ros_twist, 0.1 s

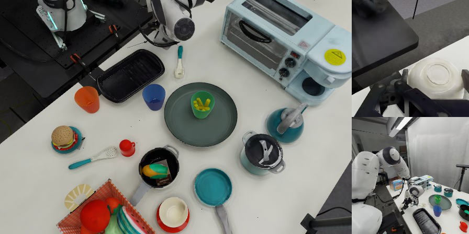R 292 251 18, -67 40 -62, 52 86 -1, 77. Camera 910 -370 857, -30 34 -89, 75 66 0

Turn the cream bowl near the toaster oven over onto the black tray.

twist: {linear: {x: 0.019, y: -0.050, z: 0.060}, angular: {x: -0.57, y: -0.21, z: -0.28}}
gripper: {position: 0.037}
